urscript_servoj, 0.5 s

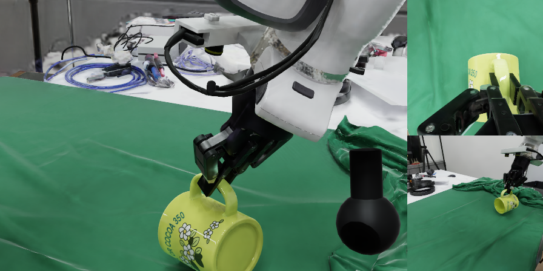R joints -3 16 -27 -137 50 127 45, 424 -143 123, 12 52 -85, 91 -39 -11, 18. Camera -152 -398 459, 83 39 -40, 42 -91 0
servoj([-0.0571, 0.2865, -0.4795, -2.3878, 0.8670, 2.2246, 0.7915])
rq_move(204)

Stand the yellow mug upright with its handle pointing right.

servoj([-0.0771, 0.3393, -0.4657, -2.3352, 0.9005, 2.1631, 0.7757])
rq_move(255)
